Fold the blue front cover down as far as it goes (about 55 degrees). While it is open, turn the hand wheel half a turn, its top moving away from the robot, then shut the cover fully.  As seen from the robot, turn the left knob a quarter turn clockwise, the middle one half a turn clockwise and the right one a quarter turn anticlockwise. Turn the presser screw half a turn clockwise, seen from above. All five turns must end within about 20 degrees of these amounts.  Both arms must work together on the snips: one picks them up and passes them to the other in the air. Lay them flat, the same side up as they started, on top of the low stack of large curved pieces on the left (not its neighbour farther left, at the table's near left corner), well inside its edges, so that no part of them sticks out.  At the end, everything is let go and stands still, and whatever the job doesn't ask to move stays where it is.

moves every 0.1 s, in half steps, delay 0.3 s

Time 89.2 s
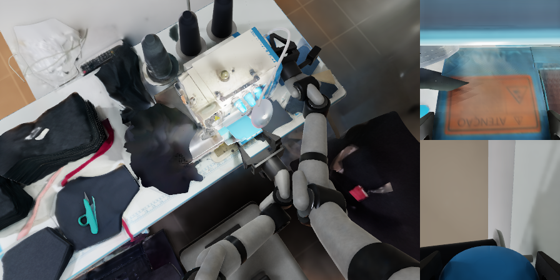C577 R546690369461515591509599488062e557650247 L527698298446523581417500445076e497639208

R493504497474498484500 L503512493
R494504499474498484500 L504510495
R494502499478500486500 L504510495
R497502499482500488500 L504510495
R497502499489500495520e487474513 L503510493
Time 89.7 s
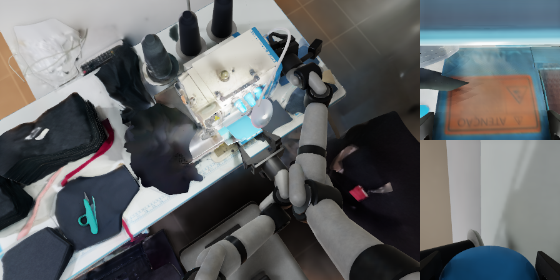C577 R547690369464538585521592468062e554647249 L527698298446523581417500445076e497639208

R497502499496500498520e490480510 L503510493
R493498500500498500515 L503510493
R496500501 L504510495
L504510495
L504510495
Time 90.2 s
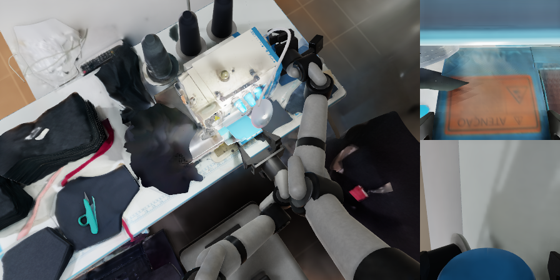C577 R547691369468549581527587458079e552642252 L527698298446523581417500445076e497639208

L503510493
R500498500513500508500 L503512493
R500498500526500516500 L504510495
R505506497529502521500 L504510495
R502514492529500521500 L505510494
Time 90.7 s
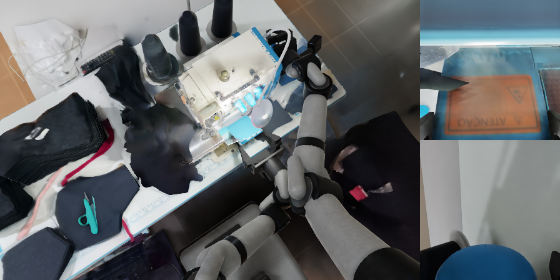C577 R546690369466547581526588460081e552643252 L527698298446523581417500445076e497639208

R501508494529500521500 L503510493
R505508497529502521500 L503510493
R502508496529500521500 L504510495
R502506496530500519500 L504510495
R505506497517500510494 L503510493
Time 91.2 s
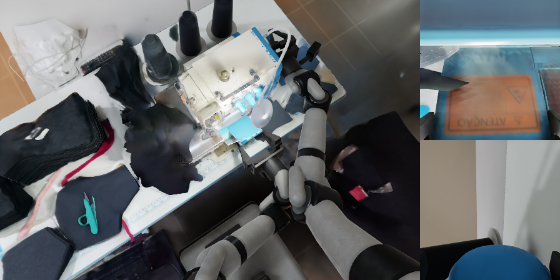C577 R546689370460517590510598486081e555648248 L527698298446523581417500445076e497639208

R509504499505502504494 L503510493
R507502500498502501488 L504510495
R504500499498500501488 L504510495
R504502499498500501488 L503510493
R502500499500500500488 L503510493
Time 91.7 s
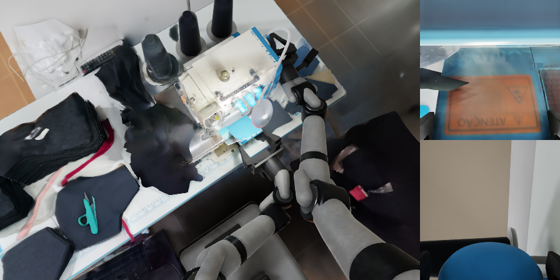C577 R545690369459499591500600501074e559649249 L527698298446523581417500445076e497639208

R500502500500500500488 L504510495
R500500500500500500488 L504510495
R500500500500500500494 L503510493
R500502500500500500494 L503510493
R498500501495500496494 L504510495
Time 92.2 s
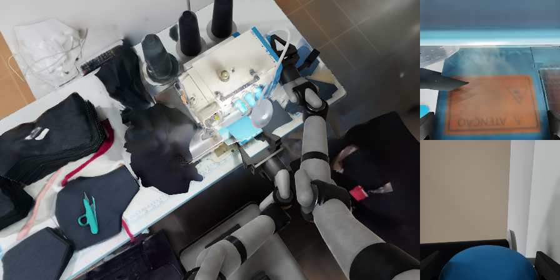C577 R546690369460499592500600501061e559649249 L527698298446523581417500445076e497639208

R500502500488500493504 L504510495
R499502498479500487500 L504510495
R494502499475500485500 L503510493
R494502499475500485500 L503510493
R494502499475500485500 L504510495
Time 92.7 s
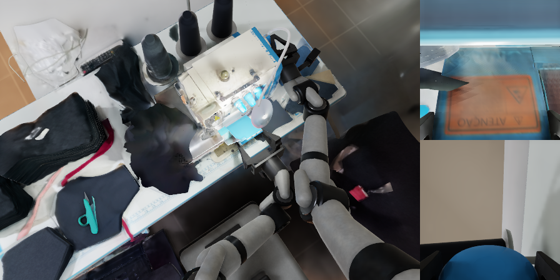C577 R546690369460505591503600496061e558649248 L527698298446523581417500445076e497639208

R493502500475500485500 L504510495
R494502499474500484500 L503510493
R496502501474500484500 L503510493
R497502499474500484500 L504510495
R497502499481500486500 L504510495
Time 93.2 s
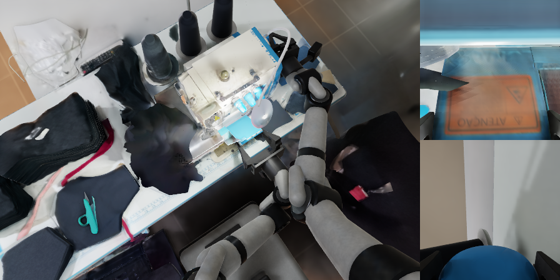C577 R547690369462529588516596475061e554647249 L527698298446523581417500445076e497639208

R500502500483500490500e486464519 L503510493
R500502500490500492521e489470515 L503510493
R493498500495498496521 L503510493
R500502500500500500515 L504510495
R503506498 L504510495
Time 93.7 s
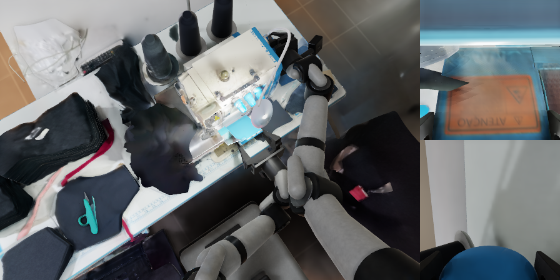C577 R547690369466547581526588460063e552642252 L527698298446523581417500445076e497639208

R503506498 L504510495
R503504498 L503510493
R502504499 L503512493
R500502500513500508500 L504510495
R500500500526500516500 L504510495
R502506496529500521500 L504510495
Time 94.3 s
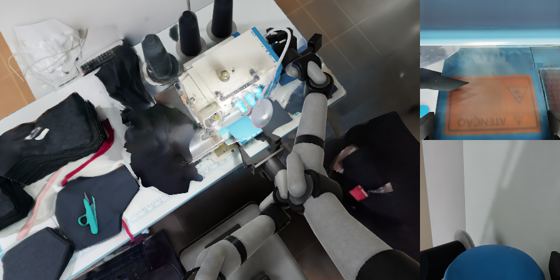C577 R546690369467548581527587459080e551640252 L527698298446523581417500445076e497639208

R501510494529500521500 L503510493
R499500498531500520500 L503510493
R502500499531500520500 L503510493
R504502499532500522500 L504510495
R503500498532500522500 L504510495
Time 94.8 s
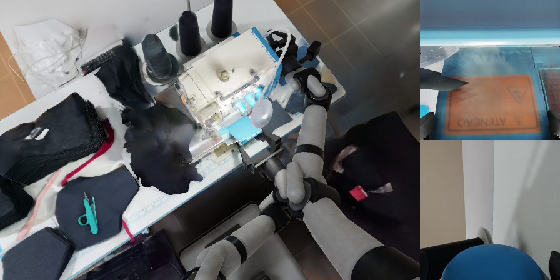C577 R545690369461524589514597480080e553645249 L527698298446523581417500445076e497639208

R506500498518502512494 L504510495
R508498502505502504494 L503510493
R506498501500500500488 L503510493
R504496502500500500488 L504510495
R503498501500500500488 L504510495
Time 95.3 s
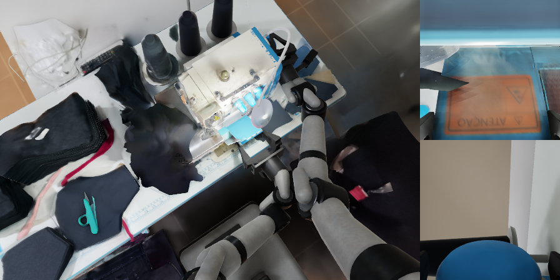C577 R545690369459499591499600501077e558647249 L527698298446523581417500445076e497639208

R500498500501500502488 L503510493
R500500500501500502488 L503510493
R498498501500500500488 L504510495
R497500499500500500494 L504510495
R500500500500500500494 L504510495
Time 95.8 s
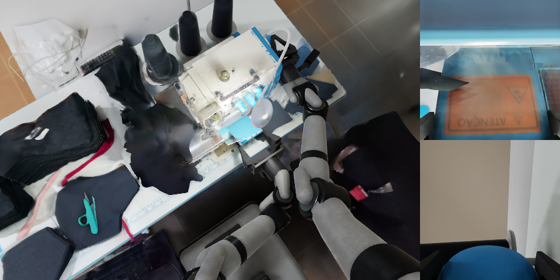C577 R546690369460499592500600501061e558647249 L527698298446523581417500445076e497639208

R498500501495500496494 L503510493
R500500500489500491504 L503512493
R497502499481500486500 L504510495
R497502499478500486500 L504510495
R497502499474500484500 L505510494
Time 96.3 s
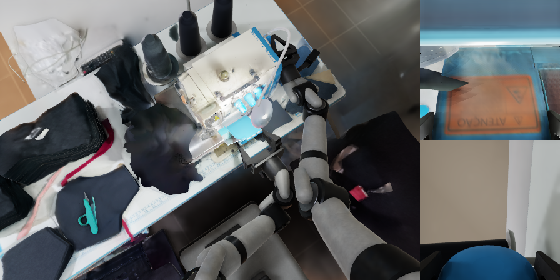C577 R546690369460501592501600499061e558647249 L527698298446523581417500445076e497639208

R494502499474498484500 L503510493
R493502500474498484500 L503512493
R497500499476500483500 L504510495
R497500499476500483500 L503510493
R497502499474500484500 L504510495
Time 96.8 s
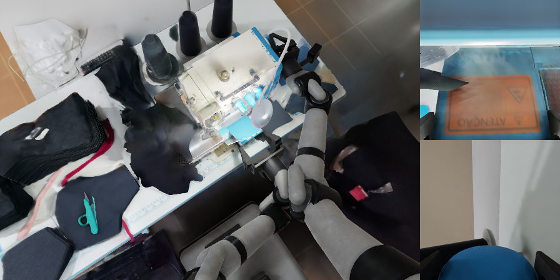C577 R546690369461524589514597480061e553646249 L527698298446523581417500445076e497639208

R500502500478500486500 L504510495
R498502501482500488500 L504510495
R498500501491500494500e491476511 L503510493
Re492482506 L503510493
R493500500 L504510495
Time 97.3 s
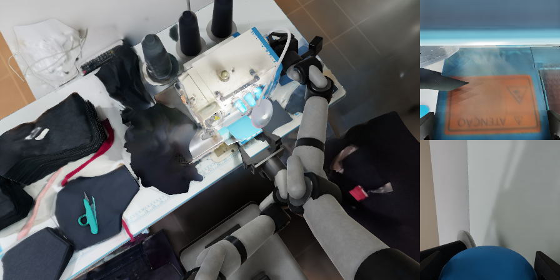C577 R547690369466546582525589461061e551641252 L527698298446523581417500445076e497639208

L504510495
L504510495
L503510493
L503510493
L504510495
L504510495
L503510493
L503510493
L504510495
L504510495
R497502499500500500522 L503510493
R497502499500500500522 L503510493
R498500501500500500515 L504510495
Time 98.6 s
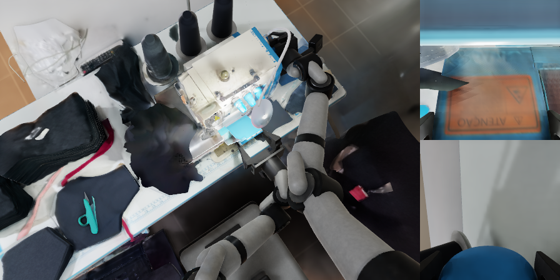C577 R547690369467549580527587458061e550638253 L527698298446523581417500445076e497639208

L504510495
R504498502 L503510493
R504496502 L503510493
R504496502 L504510495
R501496502513502508500 L504510495
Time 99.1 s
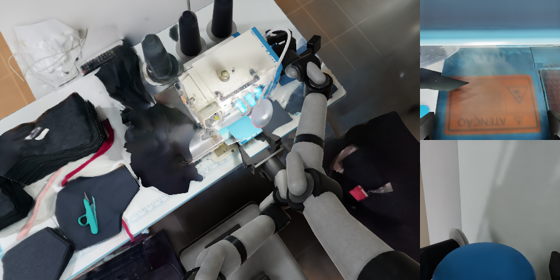C577 R546691368466549580527587458080e550639253 L527698298446523581417500445076e497639208

R501496502526502516500 L504510495
R501506497531500520500 L503510493
R500512493529500521500 L503510493
R503510493529500521500 L504510495
R504508495529500521500 L504510495
R501508494528500520500 L503510493
R501508494528500520500 L503510493
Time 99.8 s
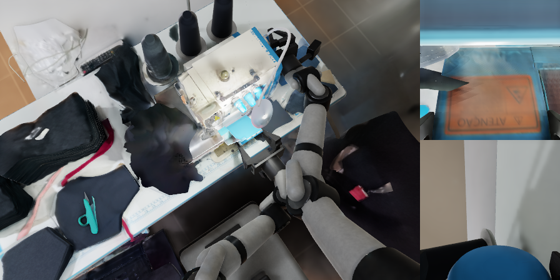C577 R546689370462524589514597480081e551644250 L527698298446523581417500445076e497639208

R502506496518500512494 L504510495
R504506495505498504494 L504510495
R504502499500500500488 L504510495
R504502499500500500488 L503510493
R503502501500500500488 L503512493
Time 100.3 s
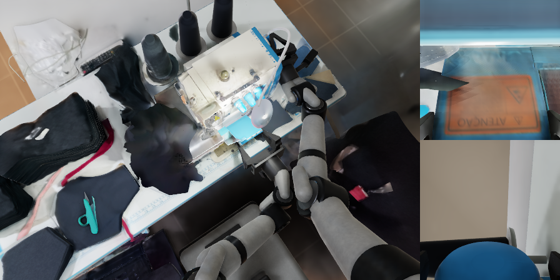C577 R545690369460499591500600501077e557646250 L527698298446523581417500445076e497639208

R499502498499500503488 L504510495
R498502497498500501488 L504510495
R499502498498500501488 L504510495
R496498501500498500494 L503510493
R497500499500498500494 L503510493
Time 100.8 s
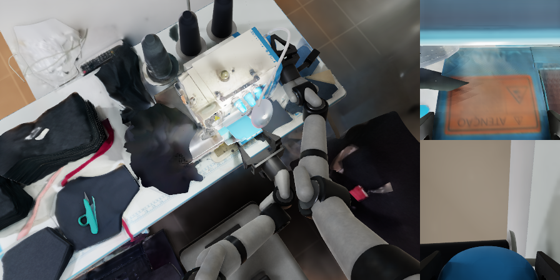C577 R546690369460499592500600501061e558646250 L527698298446523581417500445076e497639208

R499502498493500497494 L504510495
R499502498488500493504 L504510495
R493500497482498488500 L503510493
R494502499478498486500 L504510495
R493502497475498485500 L504510495
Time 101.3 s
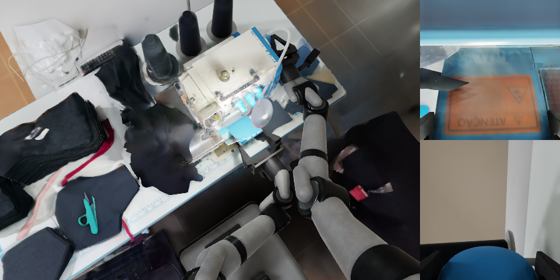C577 R546690369460502592502600499061e557646250 L527698298446523581417500445076e497639208

R494502499474498484500 L504510495
R494502499474500484500 L504510495
R494502499474500484500 L503510493
R494502499474500484500 L503510493
R496500501474500484500 L504510495
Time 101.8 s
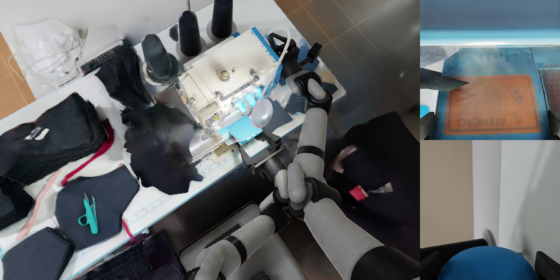C577 R546690369461524589514597480061e552645250 L527698298446523581417500445076e497639208

R497500499478500486500 L504510495
R497500499482500488500 L504510495
R498500501488500493521 L503510493
R500500500495500496521e497484507 L503510493
R503502501499500498515 L504510495
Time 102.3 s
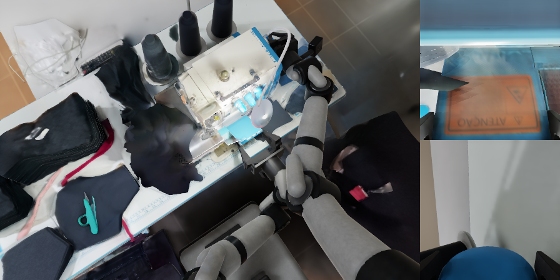C577 R547690369466545583525589462061e550640252 L527698298446523581417500445076e497639208

R504498502 L504510495
L504510495
R504496502 L503510493
R504498502 L503510493
R501496502513500508500 L504510495
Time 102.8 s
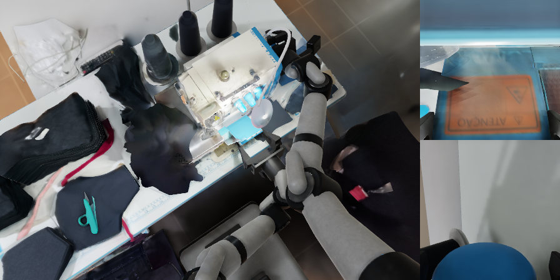C577 R546691369466549580527587458080e550638253 L527698298446523581417500445076e497639208

R501496502526500516500 L504510495
R503504498531502520500 L504510495
R500512493529502521500 L503510493
R500510493529500521500 L503510493
R502508496531500520500 L504510495
R502508496531500520500 L503510493
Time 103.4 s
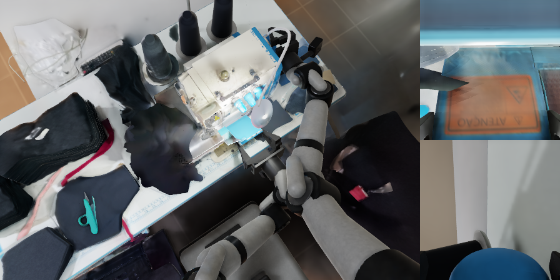C577 R546689370462530588518595475080e551641251 L527698298446523581417500445076e497639208

R504508495529500521500 L503510493
R504506495515500511494 L504510495
R506506498504500502494 L504510495
R506500501502502499488 L503510493
R503502501500500500488 L503510493
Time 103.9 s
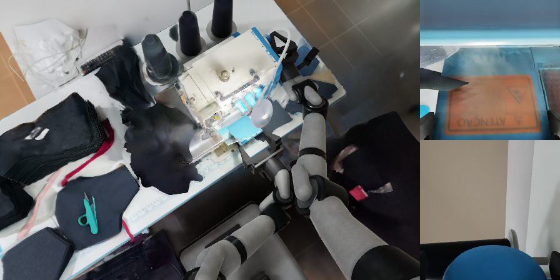C577 R545689369459500591500600500080e556645250 L527698298446523581417500445076e497639208

R502502499500500500488 L504510495
R499502498500500500488 L504510495
R499502498500500500488 L504510495
R499502498498500501489 L503510493
R499502498498500501489 L503510493
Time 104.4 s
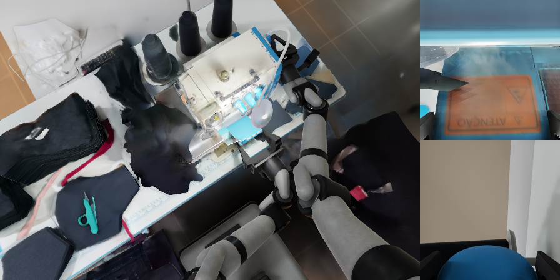C577 R546690369460499592500600501061e557645251 L527698298446523581417500445076e497639208

R496502498500500500494 L504510495
R494502499500500500494 L504510495
R497500499493500497494 L504510495
R497502499488500493504 L504510495
R492502498480498489500 L503510493
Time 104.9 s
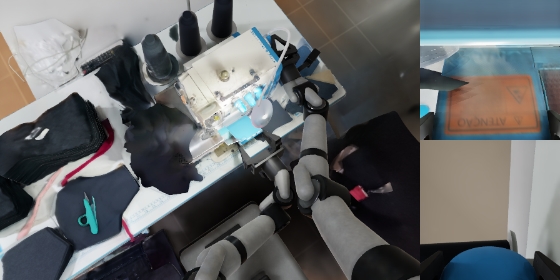C577 R547690369460499592500600502059e557645250 L527698298446523581417500445076e497639208

R493504497477498487500 L503510493
R492504498474498484500 L504510495
R494502499475500485500 L504510495
R494502499474500484500 L503510493
R494502499474500484500 L503510493
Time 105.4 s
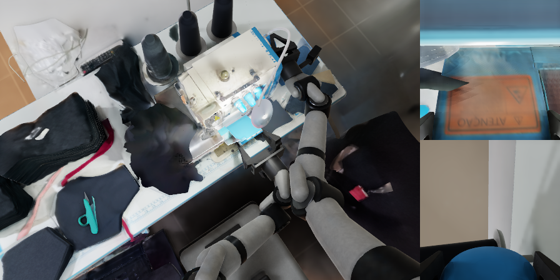C577 R547690369460514591509599488059e553645250 L527698298446523581417500445076e497639208

R494502499475500485500 L504510495
R494502499475500485500 L503510493
R494502499478498486500 L504510495
R494502499482498488500 L504510495
R497502499489500495523 L503510493
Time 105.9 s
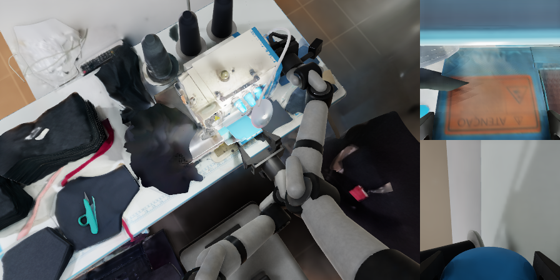C577 R547690369465538585522592468059e550641252 L527698298446523581417500445076e497639208

R499502498494500499523 L503510493
R500502500498500501517 L504510495
L504510495
R506500501 L503510493
R507498503 L503510493
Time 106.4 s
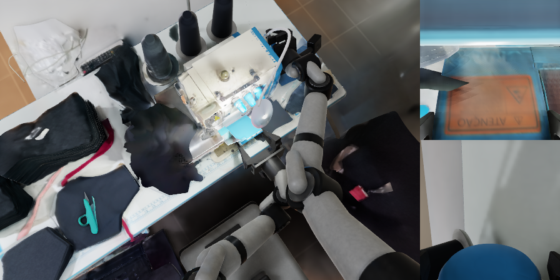C577 R546690369466548581527587459079e549637254 L527698298446523581417500445076e497639208

R504498502 L504510495
R504496502512502507500 L504510495
R504498502525502515500 L503510493
R503500501534500521500 L503510493
R498516489532498522500 L504510495
R499512491531500520500 L504510495
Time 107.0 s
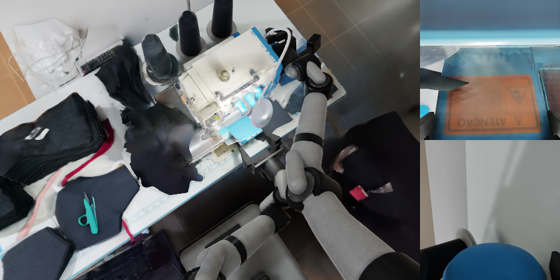C577 R546689370465543583525590464081e550638253 L527698298446523581417500445076e497639208

R499506496531500520500e518516495 L503510493
R503506498531500520500e528508502 L503510493
R503502498531500520500 L503510493
R503504498518500512494 L503510493
R505502497507500503494 L504510495
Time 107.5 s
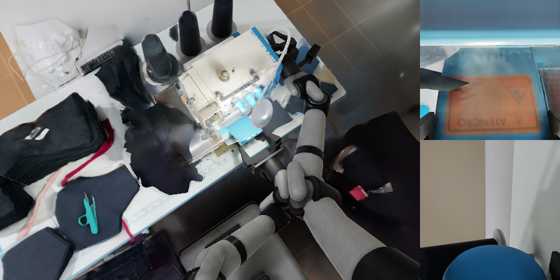C577 R545689369460511591506599490081e553644250 L527698298446523581417500445076e497639208

R504500499502500499488 L504510495
R503500501503500501488 L503510493
R502500499501500502488 L503510493
R499500498500500500488 L504510495
R499502498500500500488 L504510495
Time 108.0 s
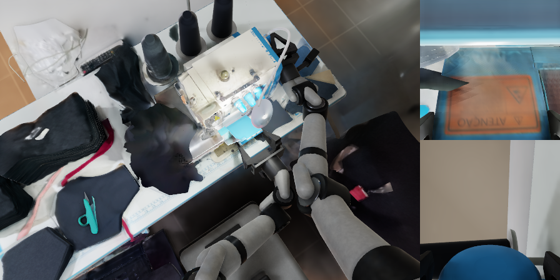C577 R546690369460499592500600501069e557644251 L527698298446523581417500445076e497639208

R494500499500498500488 L503510493
R499502498500500500494 L503510493
R502500499500500500494 L504510495
R497502499495500496494 L504510495
R497500499490500492504 L503510493
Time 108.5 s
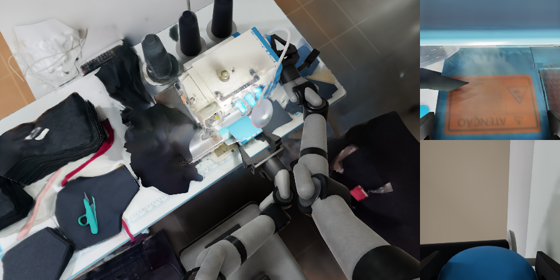C577 R546690369460499592500600501062e557645251 L527698298446523581417500445076e497639208

R494500499482498488500 L503510493
R496502498477498484500 L504510495
R494502499474498484500 L503510493
R494502499475498485500 L503510493
R494502499474498484500 L504510495
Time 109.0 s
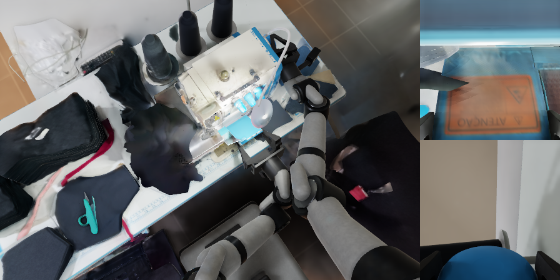C577 R546690369460509591506600492062e554644250 L527698298446523581417500445076e497639208

R494500499474500484500 L504510495
R494502499474500484500 L504510495
R494502499474500484500 L503510493
R497500499478500486500 L503510493
R500500500482500488500 L504510495
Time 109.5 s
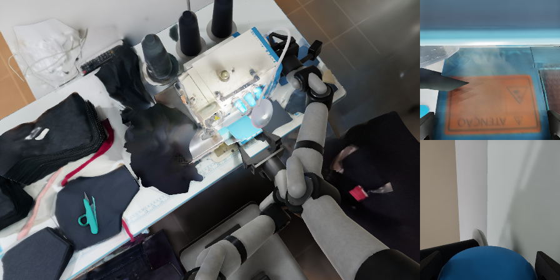C577 R547690369463533587519594472062e550641251 L527698298446523581417500445076e497639208

R500502500491500494500 L504510495
L503510493
L503510493
L504510495
L504510495
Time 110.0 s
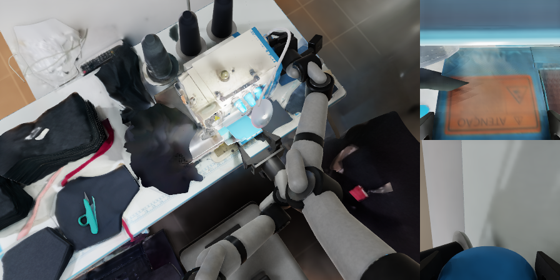C577 R547690369467548581527587459061e549636254 L527698298446523581417500445076e497639208

L503510493
L503510493
L504510495
L504510495
L504510495
L503510493
L503510493
L503510493
R500502500497500499527 L504510495
R499502498497500499527 L504510495
R503500501499500498518 L504510495
R504496502 L503510493
R503498501 L503510493
L504510495
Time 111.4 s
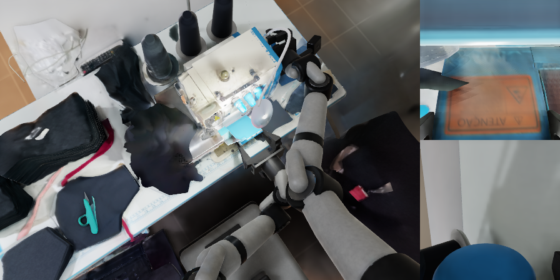C577 R546691369466549581527587459085e549636254 L527698298446523581417500445076e497639208

R503498501 L504510495
R503500501 L500502500492500496500
L496496505487500492500
R508494494 L494490509485500493500
R517488489498496501500 L492488513487502495500
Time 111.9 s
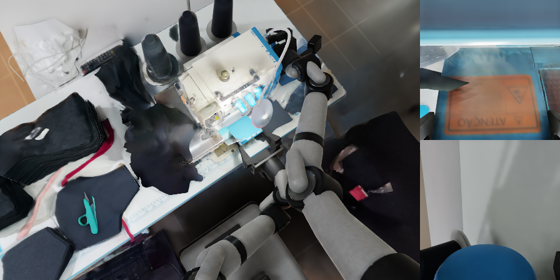C577 R546691369467549581527587459086e549636254 L527698298447523581417500445076e496638208

R521488485498496504500e497490502 L490486514491502497500
R524494486498496504500e501488504 L490488514493502497500
R522488493503496505500 L489490512496500498500
R516478499506494505500 L492490513496500498500
R525482495503496505500 L492490513496500498500
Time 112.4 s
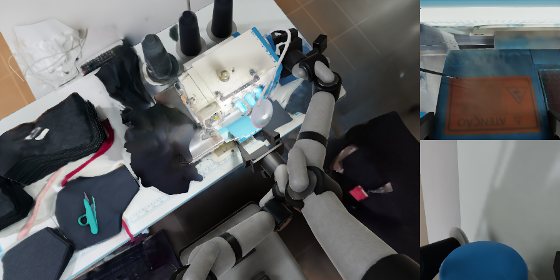C577 R550690366465551579528586457086e549636254 L527697299449536578417500445076e492634210

R534486493503498505500 L492490513495500496500
R534486493505498504500 L492492513
R530488494505498504500e508494504 L492492513496500498500
R532492493506498505500e511494505 L492494510
R533490495506498505500 L492492510496500498500
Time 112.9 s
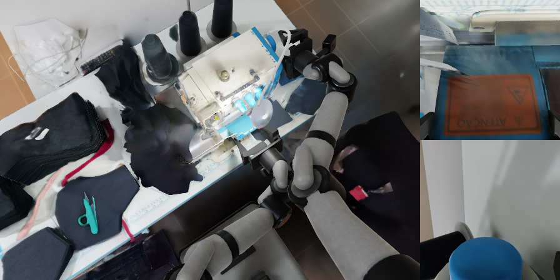C577 R554686364460549577528587459086e551635254 L526695300450541576417500445076e490632211

R529482497507498507500 L494494509
R528488495506498505500 L493492512496500498500
R533488495506498505500 L493494512
R537490494506498505500 L492494510496500498500
R534492493507498507500 L494494509
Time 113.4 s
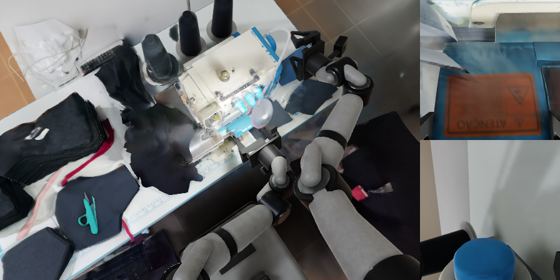C577 R561684362456545578525589463086e554635255 L525695302450544575417500445076e489631212

R533492495507498507500 L492494510496502498500
R532494493505498507500 L493494512496500498500
R533494492505498507500 L492494513494500499500
R533492492507498507500 L492494513493500497500
R533492492507498507500 L490494514495500496500
